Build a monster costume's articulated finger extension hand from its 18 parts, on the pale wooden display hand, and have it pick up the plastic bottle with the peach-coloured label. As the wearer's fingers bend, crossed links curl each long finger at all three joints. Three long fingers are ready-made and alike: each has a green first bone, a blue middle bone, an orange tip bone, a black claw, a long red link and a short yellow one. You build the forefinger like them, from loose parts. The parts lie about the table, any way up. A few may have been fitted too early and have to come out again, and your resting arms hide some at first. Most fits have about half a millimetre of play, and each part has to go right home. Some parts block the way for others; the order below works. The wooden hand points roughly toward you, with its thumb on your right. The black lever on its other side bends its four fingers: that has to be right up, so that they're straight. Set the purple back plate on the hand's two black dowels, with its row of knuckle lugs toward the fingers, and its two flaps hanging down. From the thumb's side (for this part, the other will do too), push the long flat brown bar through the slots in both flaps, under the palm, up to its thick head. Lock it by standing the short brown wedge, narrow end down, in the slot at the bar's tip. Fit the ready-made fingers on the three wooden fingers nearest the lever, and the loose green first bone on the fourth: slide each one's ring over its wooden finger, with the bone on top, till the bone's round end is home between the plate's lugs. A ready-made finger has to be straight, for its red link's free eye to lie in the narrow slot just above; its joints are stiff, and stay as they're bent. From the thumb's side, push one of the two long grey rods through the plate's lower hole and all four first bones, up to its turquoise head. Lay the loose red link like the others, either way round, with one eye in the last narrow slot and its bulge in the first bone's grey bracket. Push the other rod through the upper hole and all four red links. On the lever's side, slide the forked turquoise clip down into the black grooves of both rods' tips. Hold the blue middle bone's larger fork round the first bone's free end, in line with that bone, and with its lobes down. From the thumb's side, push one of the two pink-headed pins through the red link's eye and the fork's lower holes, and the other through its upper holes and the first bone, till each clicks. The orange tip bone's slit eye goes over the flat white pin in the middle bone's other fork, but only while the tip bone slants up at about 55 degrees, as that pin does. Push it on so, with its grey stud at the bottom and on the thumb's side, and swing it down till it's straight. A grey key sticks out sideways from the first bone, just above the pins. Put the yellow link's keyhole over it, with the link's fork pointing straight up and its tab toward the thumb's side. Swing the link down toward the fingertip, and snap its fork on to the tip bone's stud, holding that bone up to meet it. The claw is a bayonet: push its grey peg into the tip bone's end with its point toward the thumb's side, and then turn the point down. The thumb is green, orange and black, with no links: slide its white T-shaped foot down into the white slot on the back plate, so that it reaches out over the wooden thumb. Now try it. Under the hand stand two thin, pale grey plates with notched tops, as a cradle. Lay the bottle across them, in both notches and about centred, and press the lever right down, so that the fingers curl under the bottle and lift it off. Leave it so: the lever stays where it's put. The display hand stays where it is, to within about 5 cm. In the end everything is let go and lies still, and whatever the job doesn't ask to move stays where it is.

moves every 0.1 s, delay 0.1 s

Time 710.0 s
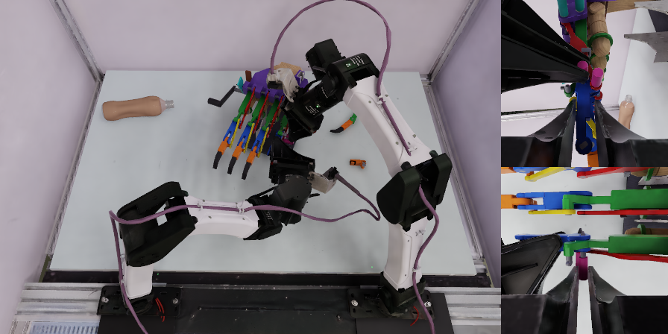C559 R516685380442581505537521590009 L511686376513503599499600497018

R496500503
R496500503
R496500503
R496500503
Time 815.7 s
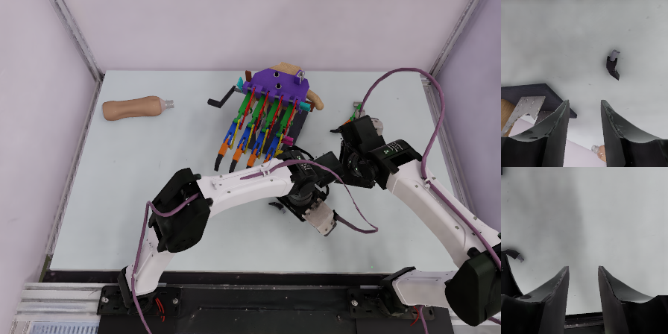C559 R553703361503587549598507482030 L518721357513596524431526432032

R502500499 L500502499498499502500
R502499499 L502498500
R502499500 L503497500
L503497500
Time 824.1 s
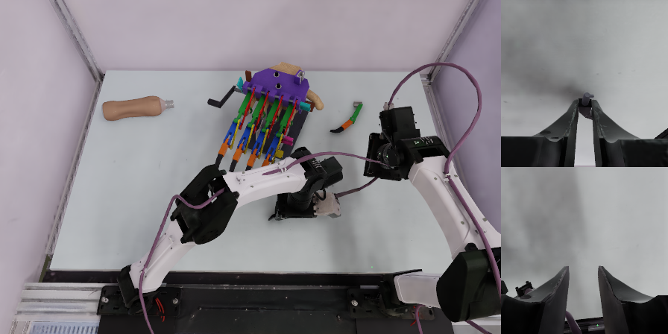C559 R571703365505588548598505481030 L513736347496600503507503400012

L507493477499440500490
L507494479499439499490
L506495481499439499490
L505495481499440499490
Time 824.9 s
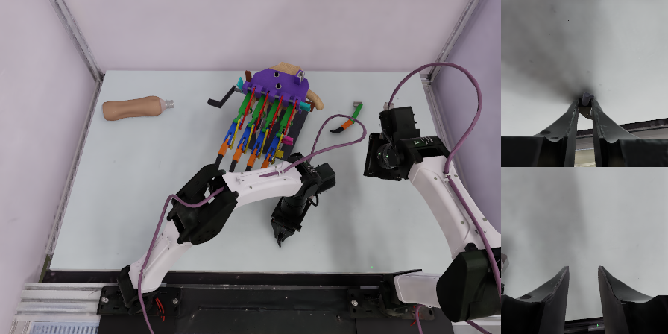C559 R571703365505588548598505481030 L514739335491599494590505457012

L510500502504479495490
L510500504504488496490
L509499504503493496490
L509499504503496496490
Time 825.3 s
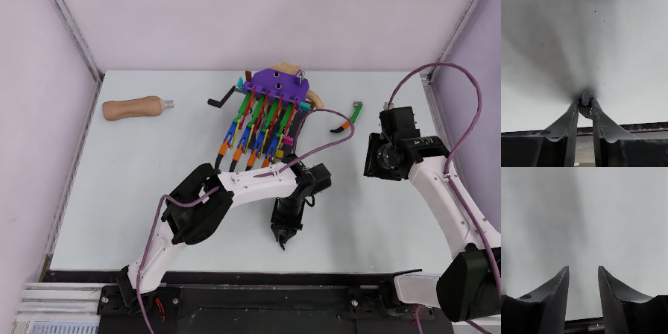C559 R571703365505588548598505481030 L514739334493600494597505476012

L508499505503497497490
L508499505503497497490
L508499505504498497490
L508499505504498497490
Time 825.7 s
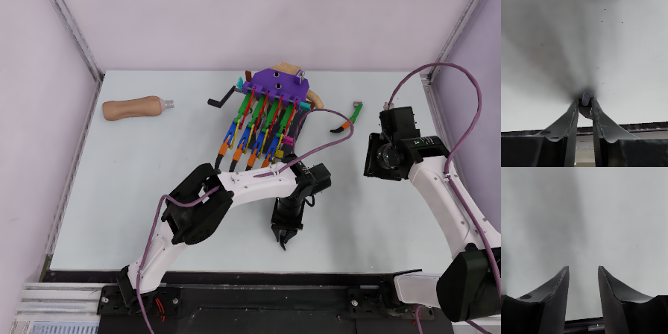C559 R571703365505588548598505481030 L514739334494600493597505478012

L507499505504498497490
L504500503502499498490
L502500501501500499490
L502500501501500499515
L502500501502500499515
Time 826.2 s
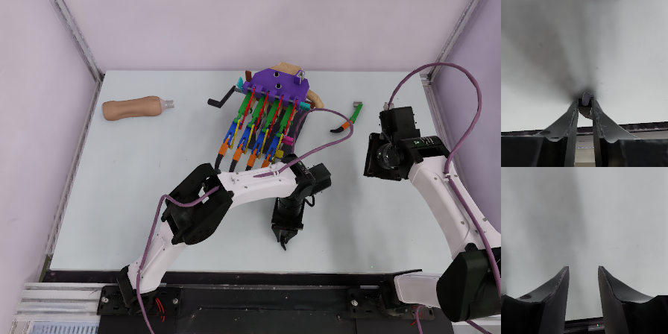C559 R571703365505588548598505481030 L514739334494600493598504478013

L502500501502500499514
L501500502
L501500502
L501500502
L501500502
L501500502
L501500502
L501500502
L501500502
L501500502
L501500502
L501500502
L501500502
L501487502
L501474503
L504461503
L508449502503499498500
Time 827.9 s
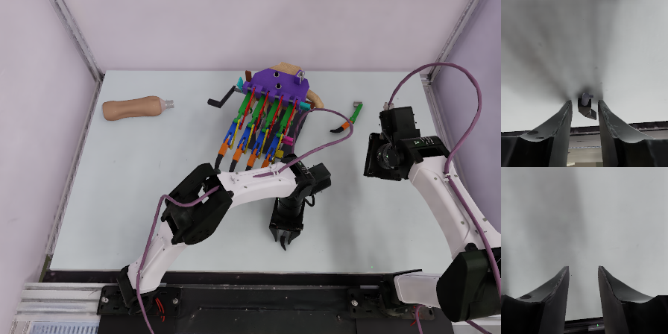C559 R571703365505588548598505481030 L515738334495600493598504478026

L517442494504498497500
L522442483504497497500
L529435471504495495500
L535431461505493493500
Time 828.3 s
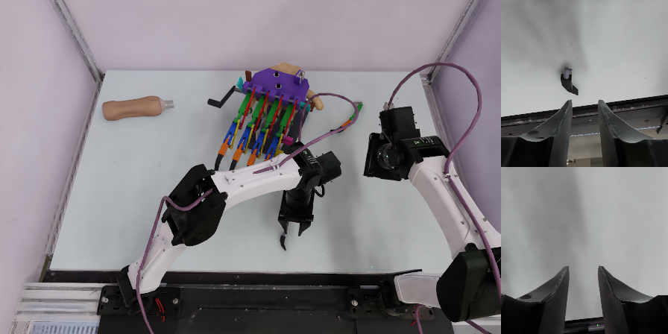C559 R571703365505588548598505481030 L522726334501600497598498481026

L527425471506486484500
L518422485506480476500
L498423508507475468500
L492417528510472458500
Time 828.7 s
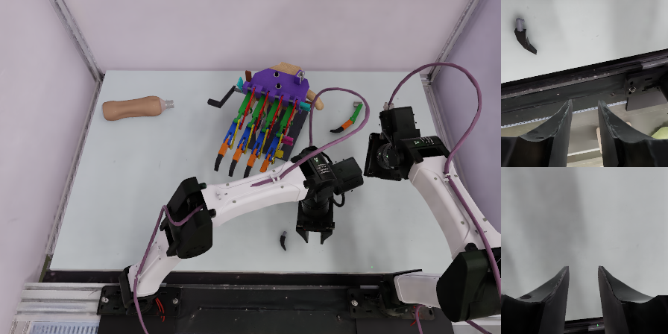C559 R571703365505588548598505481030 L531710324514599501598486489026

R488504498499500501500 L483425538513473453500
R475508497497501502500 L481434542515474451500
R456515492495501504500 L477449536516478453500
R443520487493502504500 L474456532517480453500
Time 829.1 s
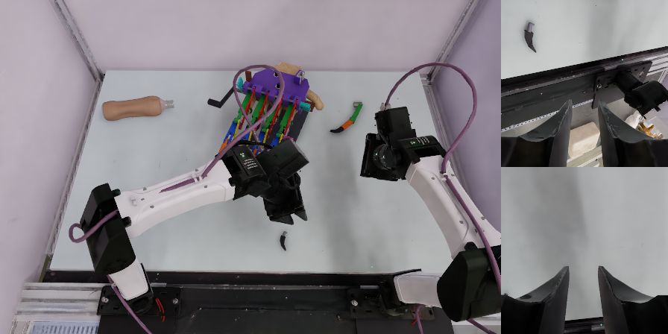C559 R567704365504588547598506481030 L519695332545587518587452513026

R438522481493504504500 L469462526519482454500
R438522477493506503500 L464463522521483453500
R441522472495507502500 L466464516522485456500
R443522468495508500500 L469465512522487459500
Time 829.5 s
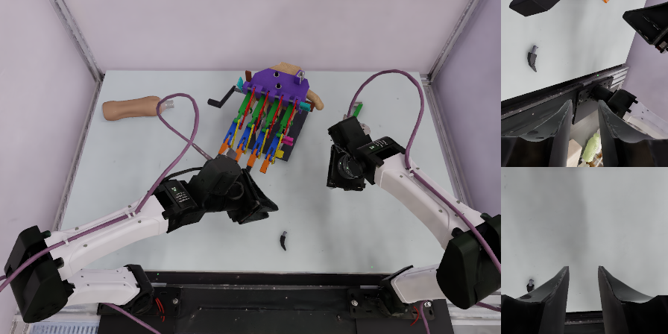C559 R546711359499592540598508484030 L502696336566564539562424521026

R447522463497509499500 L477466508521491465500
R450523460498509498500 L481469506519493470500
R457521458500509498500 L491469505515496478500
R462520458501509498500 L499469505512498484500
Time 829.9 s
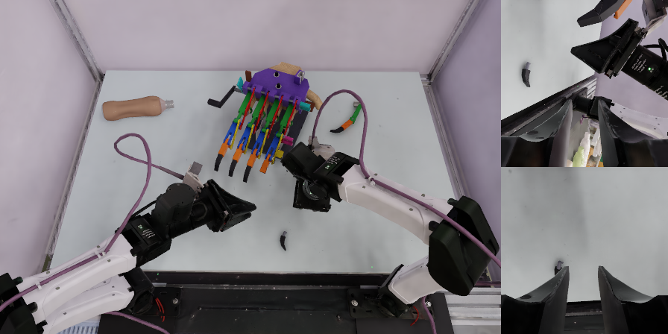C559 R526718347500593536598507484030 L492696337575539554537408515026

R472517463502509498500 L504469505509499489500
R479516467502508497500 L504474505507500492500
R487513474503508497500 L503480503505500494500
R491510478503506497500 L502482503505500495500
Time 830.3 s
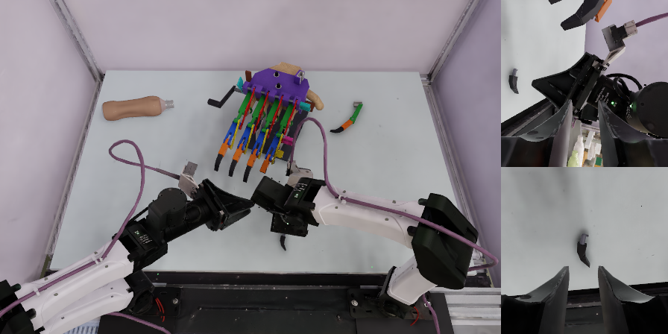C559 R514724335501593536598507481030 L492693338577530556529405510026

R497506487503505497500 L501484503504499496500
R502503494503504497500 L501488502503499497500
R506501500502504497500 L500491502502499498500
R508501500502502496500 L500492502
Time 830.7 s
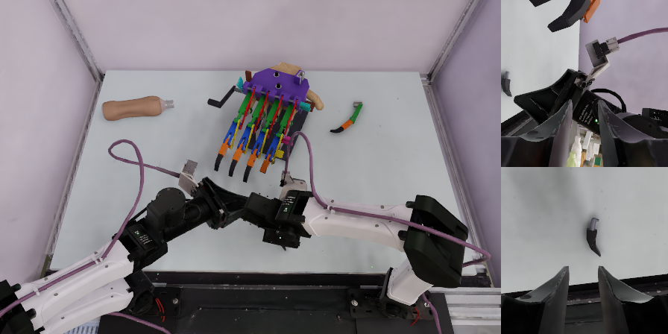C559 R511725331501593537597507478030 L493691338578526557527404508026

R508501500502501496500 L500494501
R508502500502501496500 L500495501
R507502499501501496500 L500495501
R505502498 L500496501
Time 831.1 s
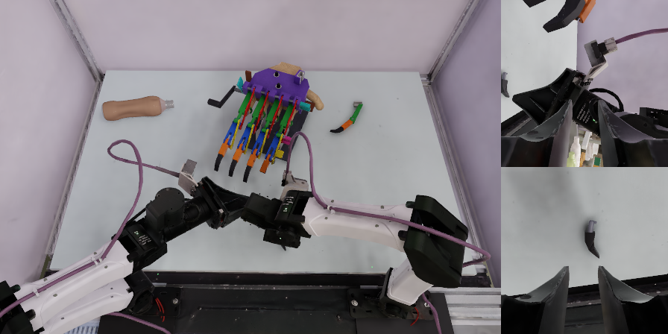C559 R512725331503592538597507476030 L493690338578525557526404507026

R504502498 L500498501
R502501499
hold
hold
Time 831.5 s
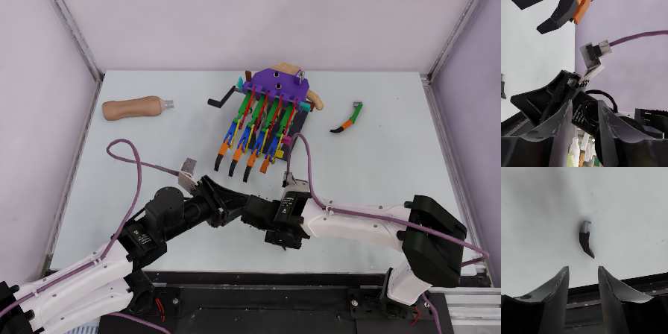C559 R513725331506592538597504476030 L493688338578524558525403507026

hold
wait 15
L501511505494506499500
L501522510488512498500
L497529513481518495500
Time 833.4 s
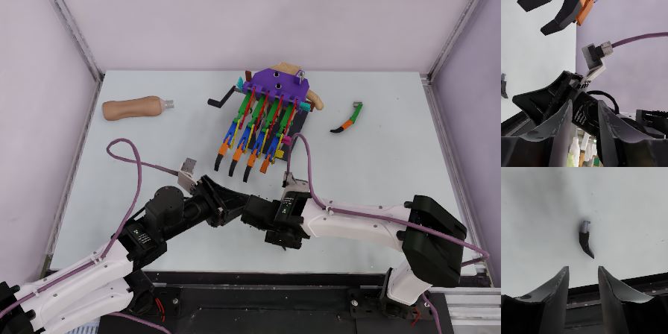C559 R513726331506592538597504476030 L492690340578526557526404509026

L495529507478524490500
L489518496479527484500
L484504490482528478500
L482497484486527478500
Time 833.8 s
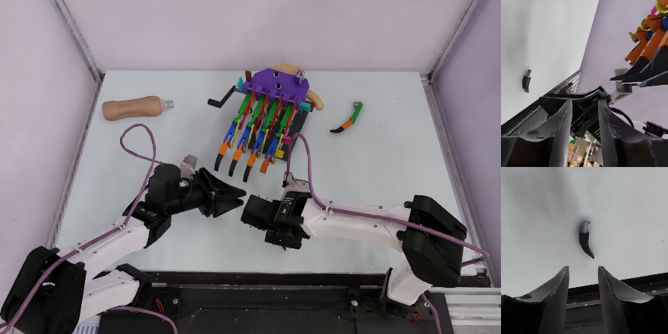C559 R513726331506592538597504476030 L487703349584536541524409533026

L481496480488525479500
L489492478494520484500
L496489479498516488500
L501491481501512493500
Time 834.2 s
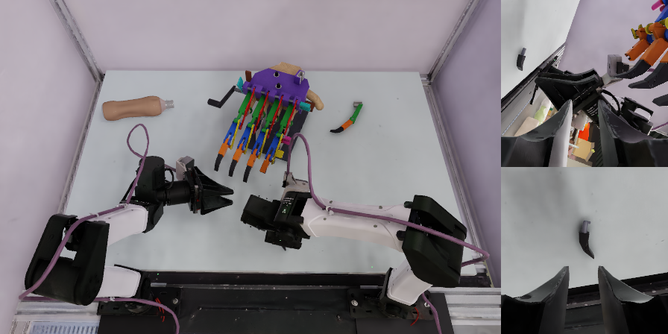C559 R513726331506592538597504476030 L481704349594526524514411542026

L501495485501508495500
L501498488500506497500
L500499490499505497500
L500501491498504498500
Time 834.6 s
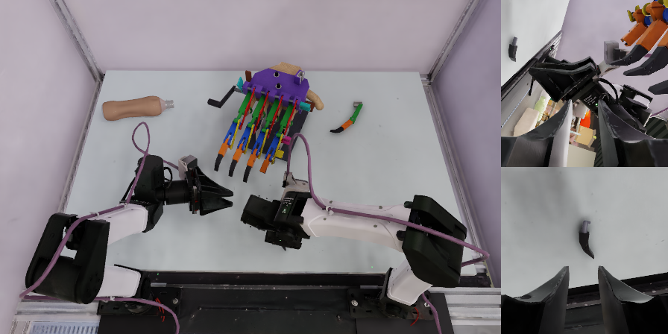C559 R513726331506592538597504476030 L481702347596522518513409540026

L500503493498502499500
L500504495
L500504497
L500502500
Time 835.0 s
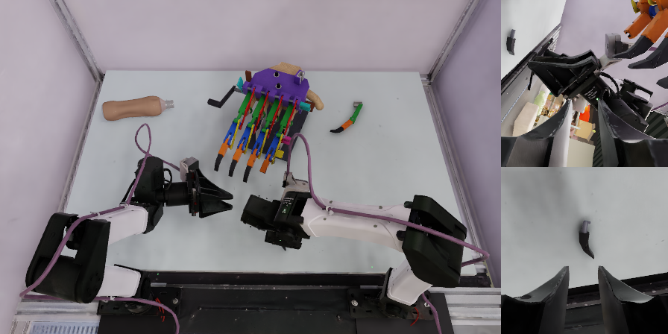C559 R513726331506592538597504476030 L481702345597520515513409540026

hold
R501510503495499501500
R501518506491498502500
R501519505490497501500
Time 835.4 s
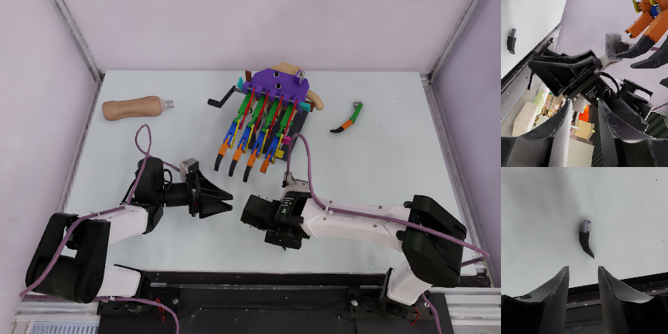C559 R513726331505593537597504476030 L481702345597520515513410541026

R503522504490497501500
R503521499491496500500
R504521498492496500500
R505517498494496500500
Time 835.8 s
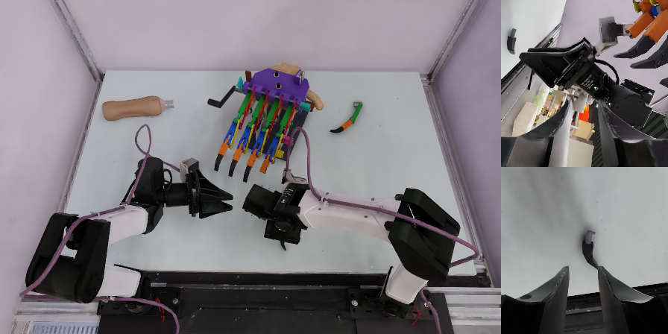C559 R512731334503595530597504476030 L481702345597520515513410541026

R505515498496497500500
R505514498497497500500
R504515499497498499500
R505515499497499499500
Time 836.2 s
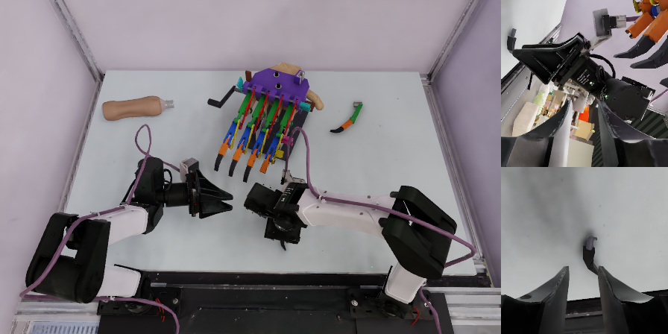C559 R512734334502596527597504477030 L481702345597520515513410541026

R506515499
R506514498
R506512497
R506510497
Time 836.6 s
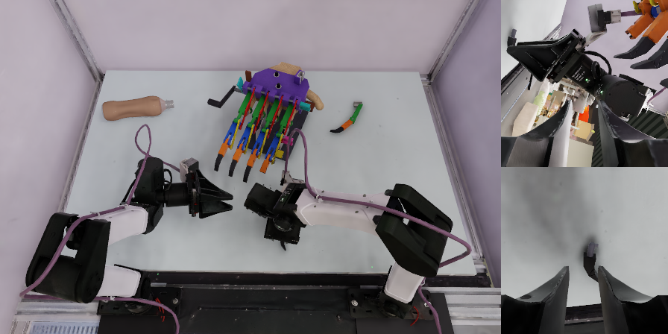C559 R512736335502596526597504477030 L481702345597520515513410541026

R506508497
R506507497
R507507496
R507506497
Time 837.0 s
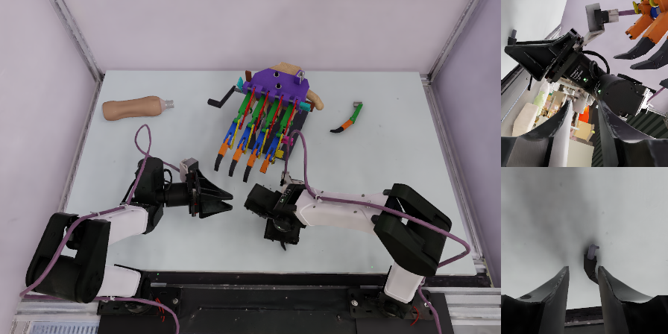C559 R512737334502597526597504477030 L481702345597521516513410541026

R504504498
hold
hold
hold
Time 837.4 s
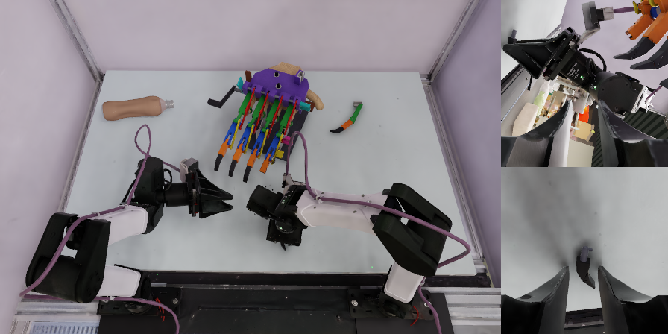C559 R514738334503597525597503478030 L481702345597521516513410541026

R500501500
R500503500
R500502500
R501502499
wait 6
R501502499500500499470
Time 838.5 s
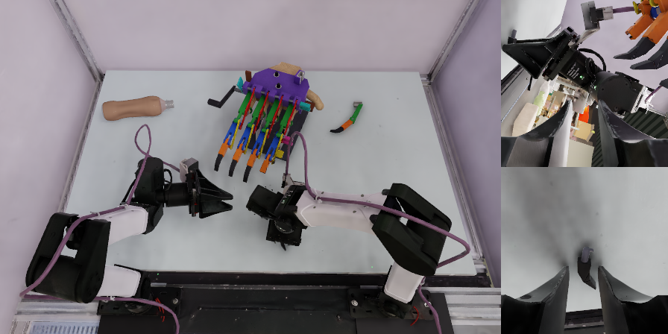C559 R514739334502597525597503478030 L481702345597521516513410541026

R501502499500500499470
R499501500501500500481
R498501501501500501488
R498501501501501501488
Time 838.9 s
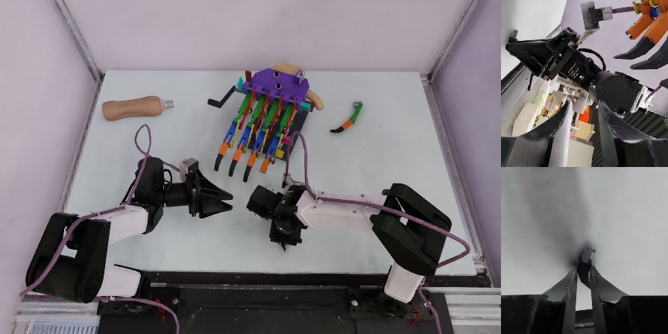C559 R514739334503597524598502478012 L481702345597521516513410541026

R499501502501501501488
R499501501
R499501501
R498501501
R498501501
R499501501
R499501501
R499501501
R498501501
R499490496 L491495511507496504500
R499479491 L481490522515491507500
R497466491 L464481534526486514500
R494455492502500500490 L451473540535482519500
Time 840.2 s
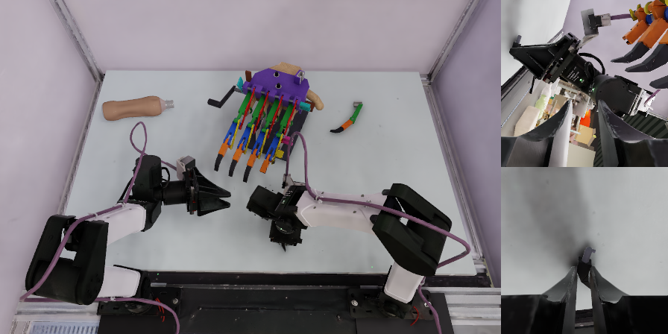C559 R515738333504597524598502478012 L478701348595523521514408538026

R487438501505501501490 L442470532537482527500
R481427509507501501490 L437474520535483532500
R482419516511501498490 L436479502531485537500
R487416519514501494490 L435482489527486540500
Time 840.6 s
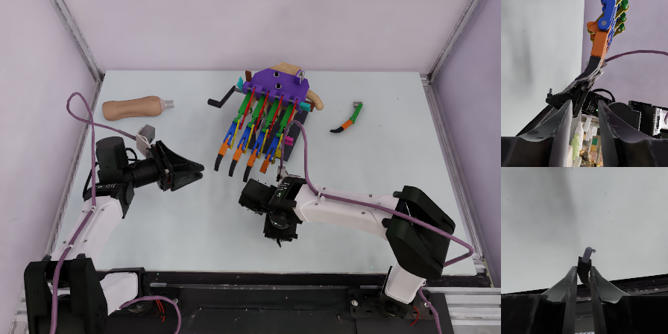C559 R509725333502597526598504479012 L461689360581529550530405506026

R484432527521500489490 L441487474522488544500
R480452533526500484490 L446489464518490547500
R481472536527501482490 L455495457513494550500
R483479538526501484490 L459499454508496551500
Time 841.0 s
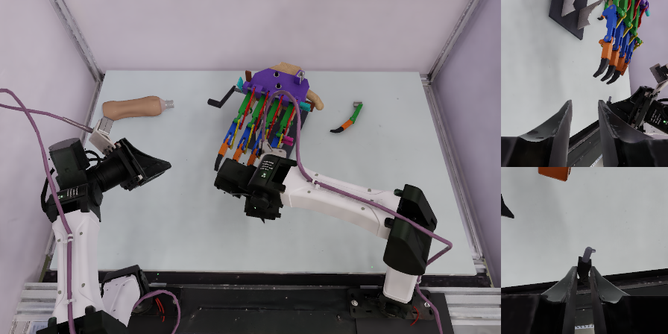C559 R498706342505590543598503482012 L442679356557540572565425490026

R497477537521502490490 L465505465503498552500
R508471535516502494490 L466507477500498552500
R511471525511502497490 L474504502501496546500
R509474518509501498490 L481497521504494540500
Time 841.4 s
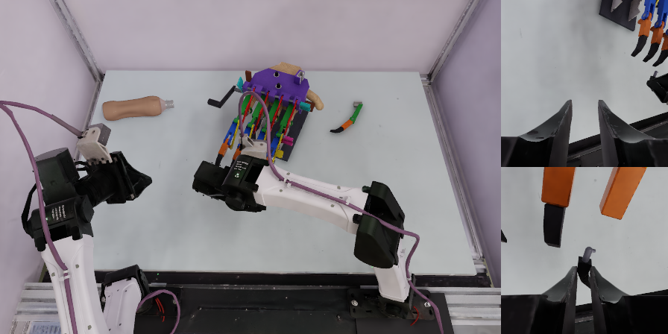C559 R495705350514583555598496482012 L434677346533555577592464486026

R507478512507500499490 L485491531508491531500
R505482507506500498490 L485482537513488524500
R505482507506500499490 L484479531514487515500
R505482506506500499490 L485477523513489508500
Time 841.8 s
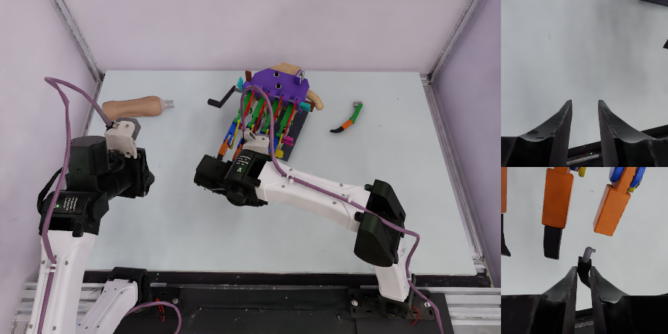C559 R496703352515581557598495481012 L435680351517563576598494483026

R503484506505500500490 L487478515511491503500
R502486504504500500490 L491481511509494501500
R501489502 L494483509508496500500
R501493500 L496484509508496500500
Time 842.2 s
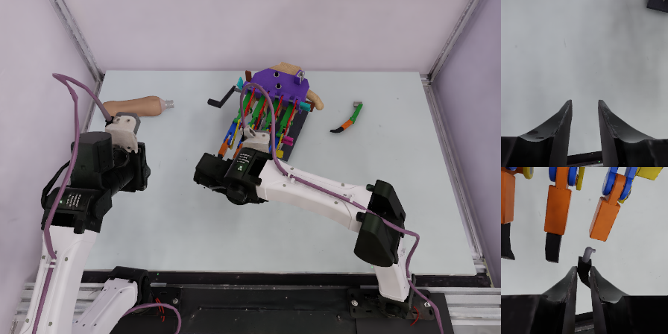C559 R496700354516579560598495481012 L432678354510560579599500488026

R501497499 L497486508507497499500
R501498499 L498489505505498499500
R500498499 L500494502
R500498499 L500497500
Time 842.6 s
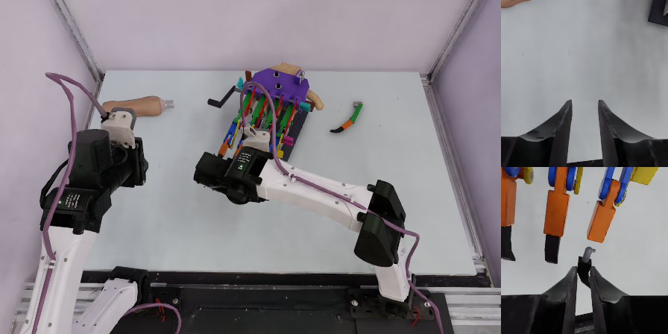C559 R497700354517578561598494481012 L432675356508556583600500491026

hold
hold
R499502499 L500502499
R499503499 L500502499
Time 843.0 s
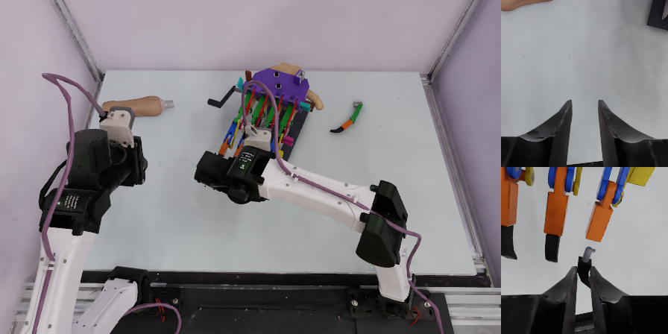C559 R497699354516578561598495481012 L432674356508555583600500491026

R500503500 L500502499
R500502500 L500502499
R500503499 L500502499
R500503499 L501502499
R500503499 L501502499
R501502499 L501502499
R500503499
R500503499 L500502499
R500502499 L500502499
hold
L501502499
hold
L509513503496502493500
L518524507493504485500
L530540509487507473500
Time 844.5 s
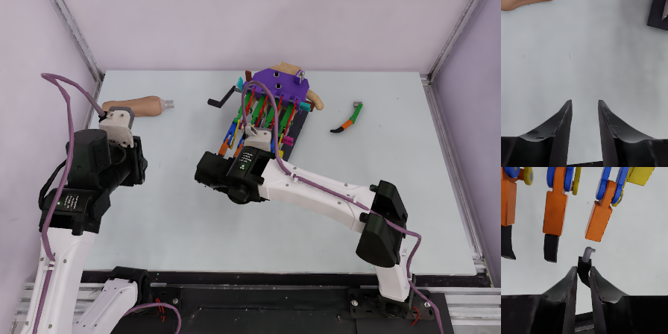C559 R497699354516578561598495481012 L432674356509555583600498491026

L539551511484508464500
L544549507482509457500
L547543503482509453500
L545530498483509451500
